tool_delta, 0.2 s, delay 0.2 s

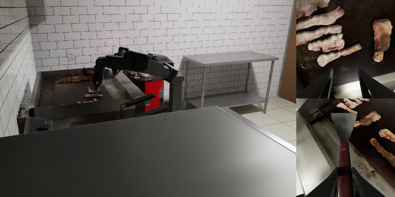R -256 510 1962, -11 65 -76, -93 20 30, 24. L -345 520 1660, -22 98 0, -7 -2 100, 45. Base. Camera 995, 0 34 94, 100 0 0

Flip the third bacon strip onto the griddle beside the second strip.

R521480538504500499476 L502483508502496489501 B500500499
